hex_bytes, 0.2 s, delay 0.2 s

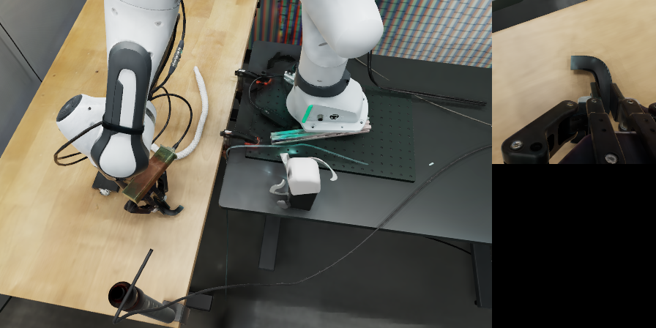R -211 874 319, 36 90 -26, -53 -3 -85, 16. Camera 887, 0 89 45, 100 0 0

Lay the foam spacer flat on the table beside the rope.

7FC7FE8047F98057FE7B5
